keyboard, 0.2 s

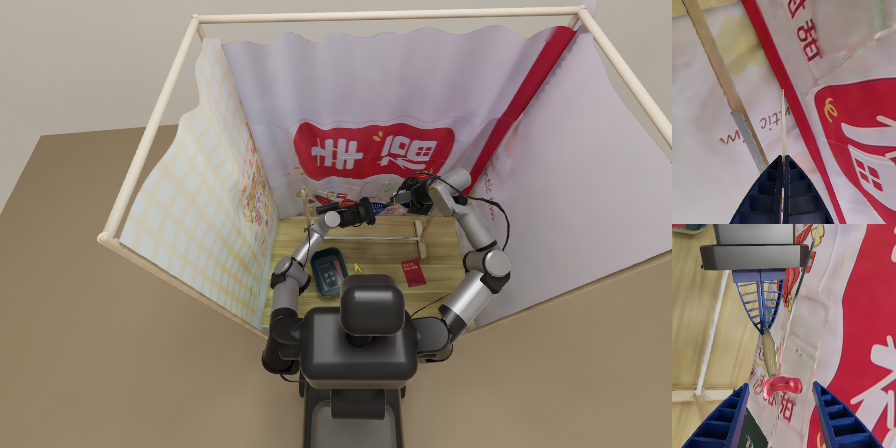R 245 992 655, -34 84 42, -23 -51 83, 49. L 191 1113 686, 89 23 40, -32 -32 89, 1. Camera 1456, -2 88 47, 100 2 0

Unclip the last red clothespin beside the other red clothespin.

R> a2 f7 w4 L> x1
